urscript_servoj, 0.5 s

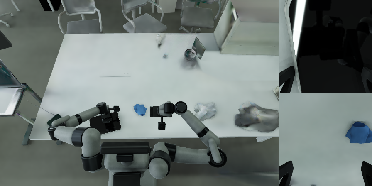R joints 52 98 98 -142 14 -49 -87, 299 -198 231, 29 -2 -96, 4 100 -1, 89. L joints -39 54 -63 -115 -4 62 -56, 371 185 17, -7 -3 -100, -96 -26 8, 88. Camera -139 -42 1193, 53 -2 -85, -3 -100 1
servoj([0.9159, 1.7148, 1.7150, -2.4854, 0.2413, -0.8541, -1.5173]) # right
rq_move(2) # right
servoj([-0.6861, 0.9365, -1.0939, -2.0074, -0.0765, 1.0784, -0.9714]) # left
rq_move(6) # left

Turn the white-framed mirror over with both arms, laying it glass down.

rq_move(3) # right
servoj([-0.6057, 1.0928, -1.1272, -2.2339, 0.0024, 1.1639, -0.8249]) # left
rq_move(3) # left
